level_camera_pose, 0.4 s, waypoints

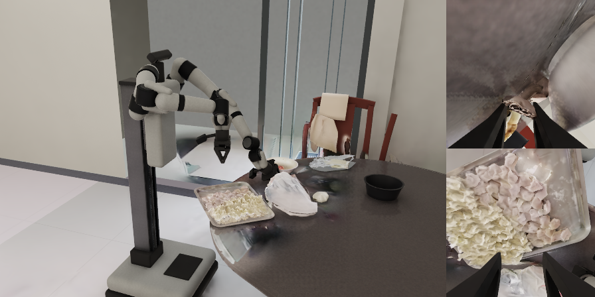R -1 620 1566, 2 100 0, 5 0 100, 39. L 269 796 1769, 64 64 43, 11 -63 77, 25. Camera 820, 0 34 94, 100 0 0
R500655642502600500505500600039 L567699692564564543511437577025

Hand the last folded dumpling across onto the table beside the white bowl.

R500655642503600501505499600040 L567700692564564543512437577023
